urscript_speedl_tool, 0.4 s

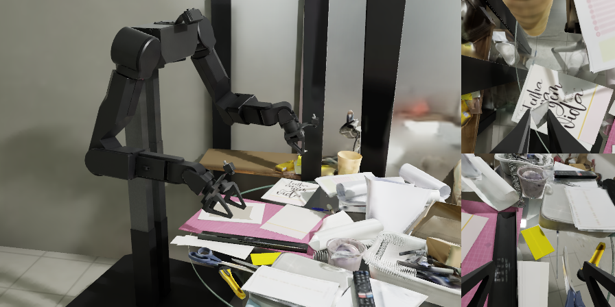R 15 681 1378, 75 51 -42, -39 -16 -90, 99. L 268 661 1843, 42 91 0, -12 6 -99, 18. Base. Camera 813, 0 34 94, 100 0 0

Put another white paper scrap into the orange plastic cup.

speedl(in_tool([0.000, 0.000, 0.000, 0.00, 0.00, 0.00]), a=5) # right
rq_move(2) # right
speedl(in_tool([0.112, -0.006, 0.004, 0.09, 0.06, -0.24]), a=5) # left
rq_move(220) # left
set_base([0.000, 0.000, 0.002])
